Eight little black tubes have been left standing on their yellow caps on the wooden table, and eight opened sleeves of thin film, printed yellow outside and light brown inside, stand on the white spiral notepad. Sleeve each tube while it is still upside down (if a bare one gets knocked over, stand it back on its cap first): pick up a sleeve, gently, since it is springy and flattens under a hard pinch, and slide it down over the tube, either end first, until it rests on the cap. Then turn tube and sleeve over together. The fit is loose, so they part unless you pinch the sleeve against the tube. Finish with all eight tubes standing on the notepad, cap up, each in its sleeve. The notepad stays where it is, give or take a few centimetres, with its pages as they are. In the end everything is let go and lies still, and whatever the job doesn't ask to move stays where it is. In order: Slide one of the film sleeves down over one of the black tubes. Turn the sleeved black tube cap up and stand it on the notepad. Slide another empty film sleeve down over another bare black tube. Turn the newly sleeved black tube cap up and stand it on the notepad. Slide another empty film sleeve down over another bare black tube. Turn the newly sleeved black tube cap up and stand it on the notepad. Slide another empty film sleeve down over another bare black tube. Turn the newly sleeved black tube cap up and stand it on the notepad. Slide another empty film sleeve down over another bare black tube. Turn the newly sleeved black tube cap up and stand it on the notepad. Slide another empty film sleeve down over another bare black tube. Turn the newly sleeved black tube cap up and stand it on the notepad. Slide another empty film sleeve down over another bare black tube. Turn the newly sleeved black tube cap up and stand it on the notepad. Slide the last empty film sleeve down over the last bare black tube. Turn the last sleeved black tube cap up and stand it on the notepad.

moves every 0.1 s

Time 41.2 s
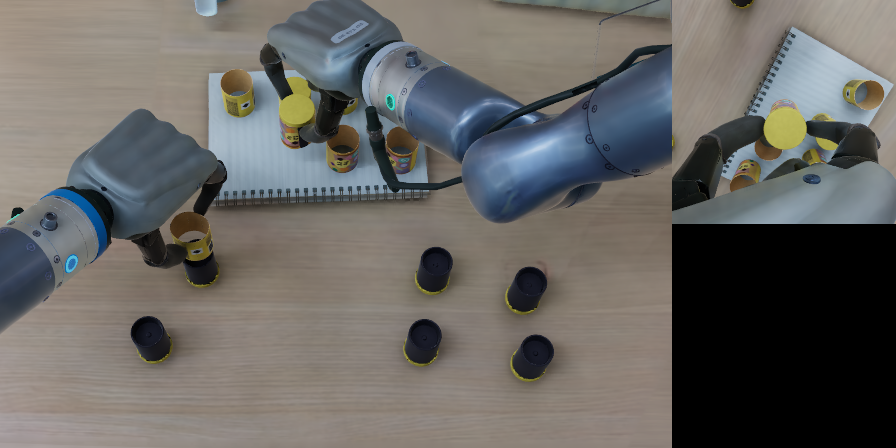C566 R493691365480597488450500587030e555591316 L470693338534593485541500591032e421593312

R494501500 L500506498
R496501500 L500504498
R498500500 L501501499
hold
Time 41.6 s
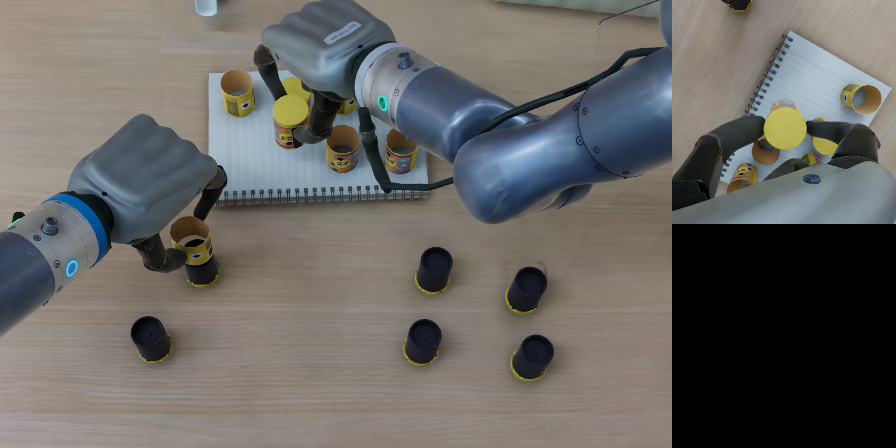C566 R492691365480597488450500587030e554592316 L470694337534593484542500591032e421594312

hold
R499506500 L501503499
R500512500 L501505498501501499500
R500523499 L501506498
R500529499 L500504499
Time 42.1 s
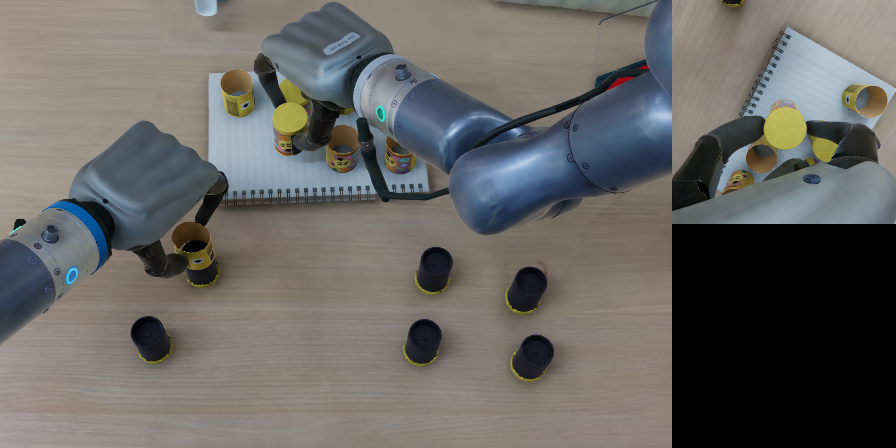C566 R491697365479597488450500587030e553597315 L470696337534593485543499590032e421596312

R501528498 L501503500
R501522499 L501504500
R501513500 L501506500
R500508499 L500508499
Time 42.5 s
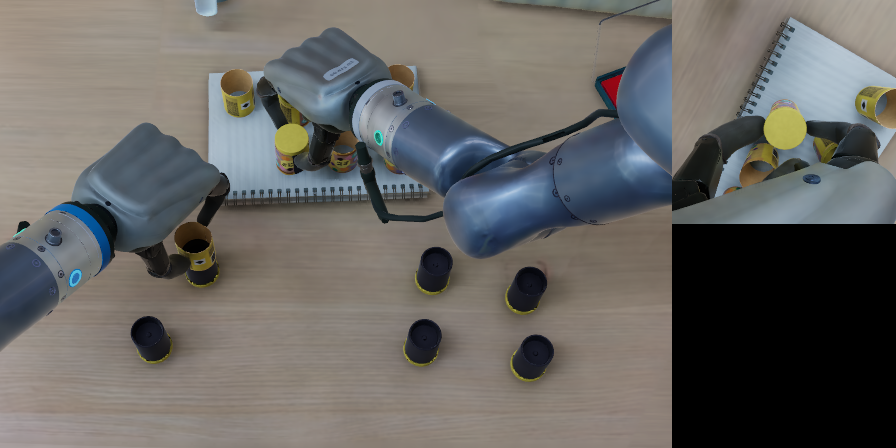C566 R491704365479597488450500587030e552604313 L470697337535593485542499591032e421598311

R500503500 L500513498
R501502499 L500516498
R501502498499500500522 L500518498
R501502498499500500522 L500517499
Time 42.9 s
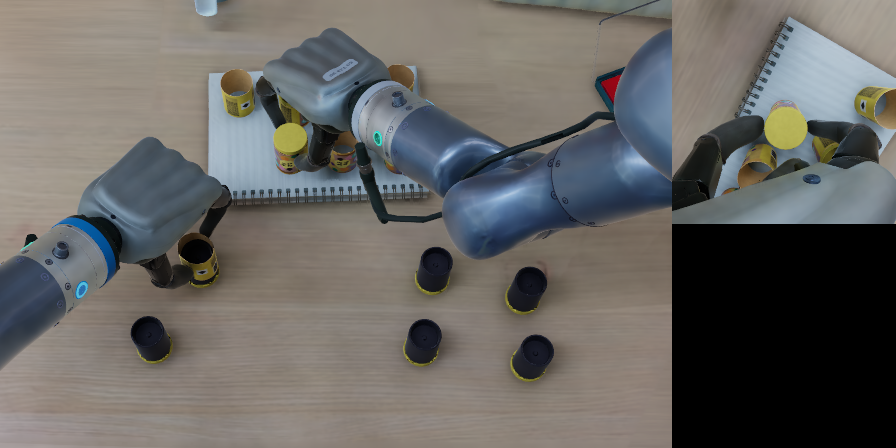C566 R491704365479597488450500587033e552605312 L470703337535593485542499591032e422603310

R501501499500500499512 L500513499
R501500500500500500505 L501509499
R500496499 L501505499500500500495
R501493500 L500503498500500500495
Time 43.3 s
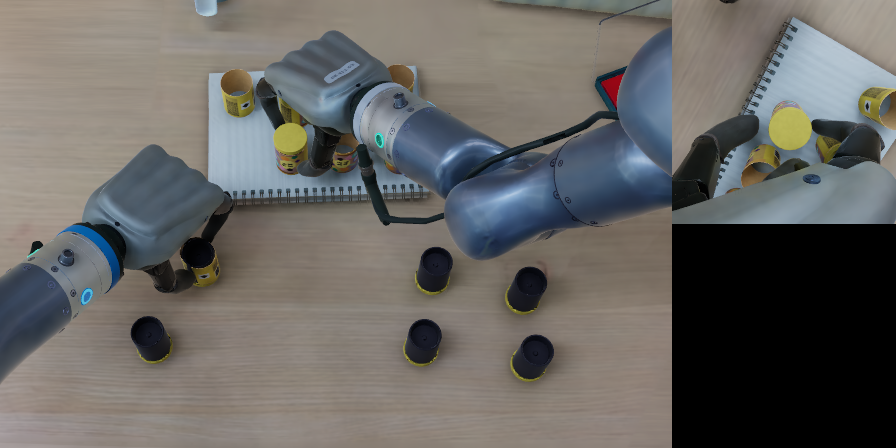C566 R492704364480597487450501587041e553604313 L470707337535593485542498591031e423606309

R500482501 L500502498
R499474502 L500501498
R505468501499504506510 L500497498
R513466498498507511510 L500493498
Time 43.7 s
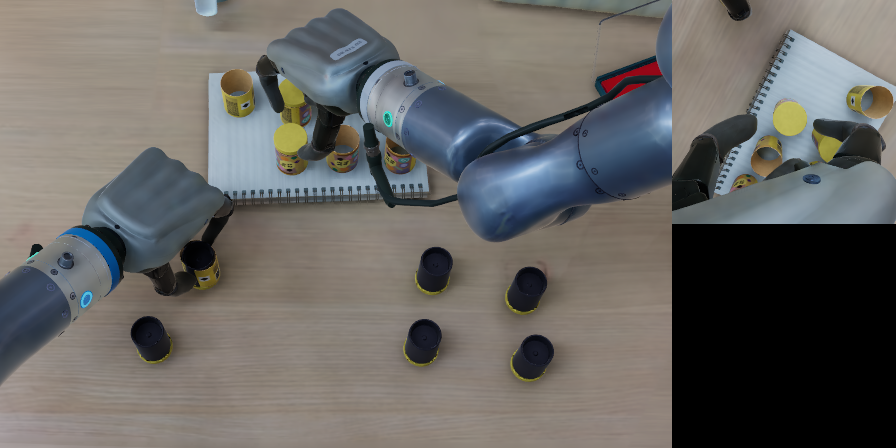C566 R492696364476596487452500587044e555597315 L470706336535593485542499591031e422606309

R514475498498506509506 L500492501
R515475493498506511500 L501484503497497493500
R518472486496508514500 L502476502495494486500
R524473482495509515500 L502473503495494484500
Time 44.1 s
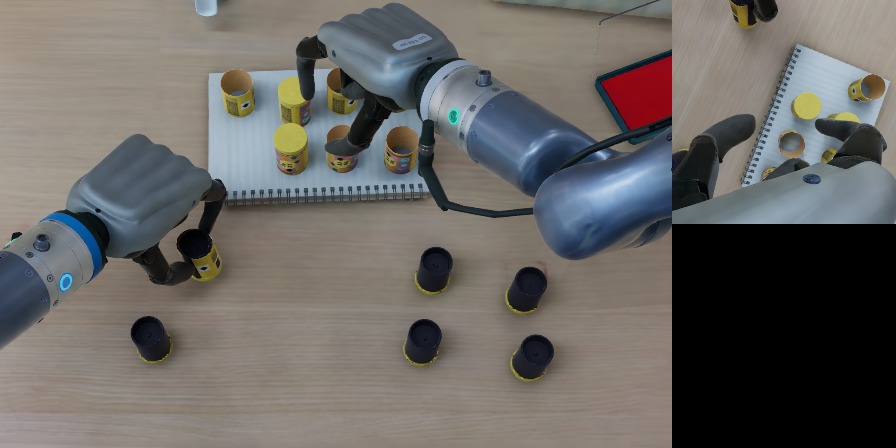C566 R499684360456589486463496593047e570592314 L470699336547586482537499593030e418601309

R522475480496509516500 L504473501494494483500
R522480478495509515500 L506473502495494483500
R521483477495509515500 L508475501495494483500
R519485480495509515500e535510480 L511475501494494483500
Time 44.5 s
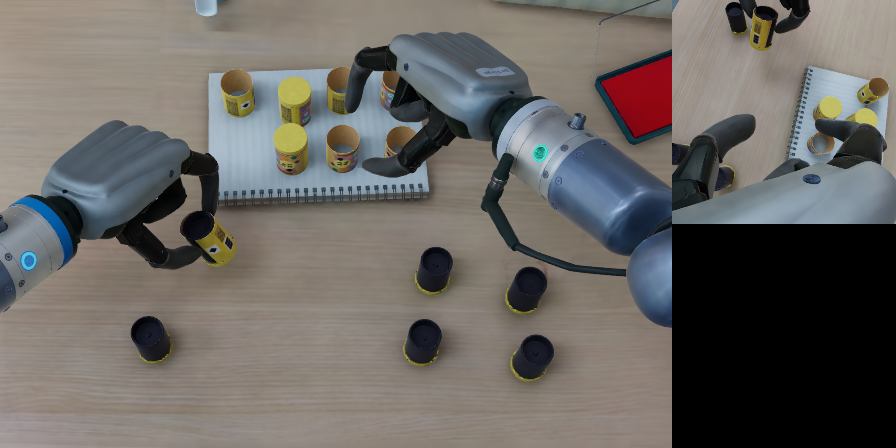C566 R508676351436576487475496597047e585593308 L473689336569570480528500596030e412598307

R517487481494509515500 L512474502495494483500
R514488484494509516500 L514476502495494483500
R511489485494508515500 L515477502494493483500
R508491487494507515500 L517478502494493483500
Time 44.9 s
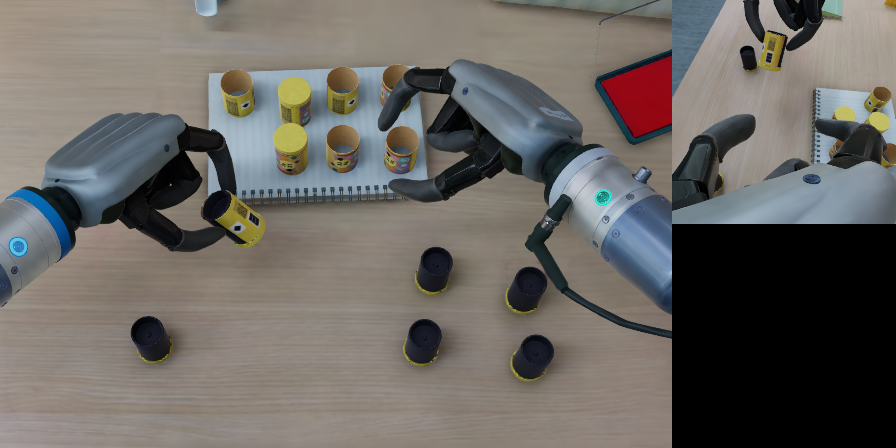C566 R513671344419558489488501599047e595598300 L479680337585549482519504598030e409598305

R506491488493507515500 L518479502495493483500e493508492
R505493490493507515500 L520481502495494483500e494512491
R502493491493506516500 L520482501494494482500
R500495493494505516500 L518484501494493483500
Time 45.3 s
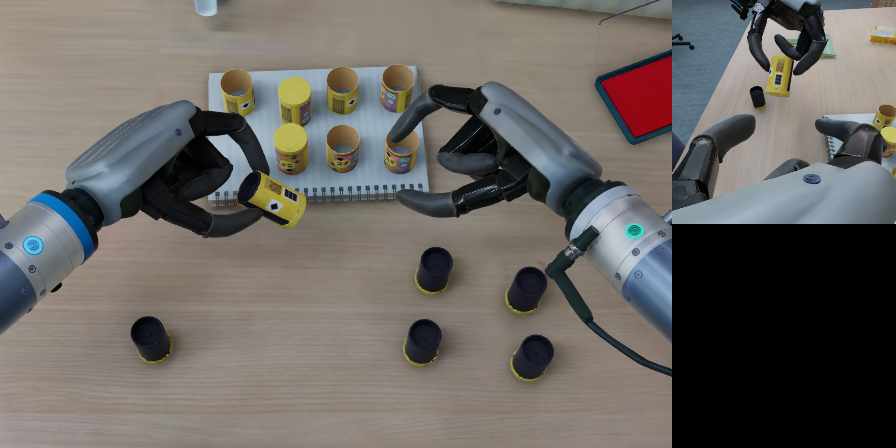C566 R514668340408539492495509599047e599602295 L485674337595528486512508599030e407601302

R499496495494505515500 L516485502494493483500
R497497496494505515500 L514485502494493482500
R497496497495505514500 L512488502495494484500
R498498499497503509500 L507492501498496490500
